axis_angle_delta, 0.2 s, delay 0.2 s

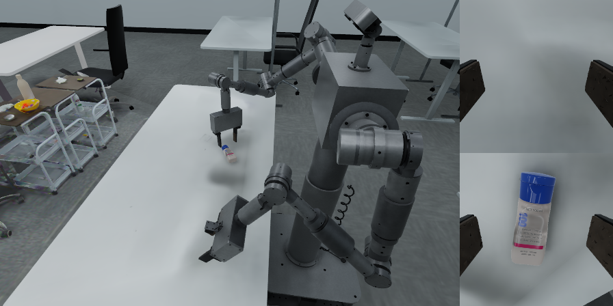R 394 -194 78, -4 7 -100, -79 -62 -1, 78. L 364 426 155, 56 -4 -83, -3 -100 2, 78. Camera 247 849 833, 10 -78 -62, -99 -13 0

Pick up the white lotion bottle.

right position: 0.1 0.3 -1.8; rotation: 0.52 0.40 -0.75 5.4
left position: 0.0 0.0 0.0; rotation: 0.84 0.02 0.53 0.1
